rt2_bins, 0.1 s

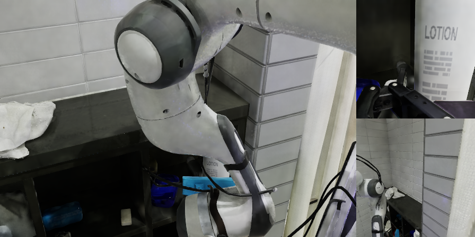R 393 -334 85, 44 -89 -8, -90 -44 0, 88. Camera 73 412 738, 43 -75 -51, -87 -50 0

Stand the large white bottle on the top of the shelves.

0 128 127 128 128 128 128 0
